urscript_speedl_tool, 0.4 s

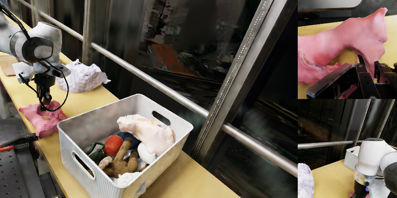R -357 501 659, -9 99 -10, -62 2 79, 16. Camera 538, 11 48 87, 98 -22 0

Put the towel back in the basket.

speedl(in_tool([0.017, -0.020, -0.143, 0.01, 0.01, 0.00]), a=5)
rq_move(255)
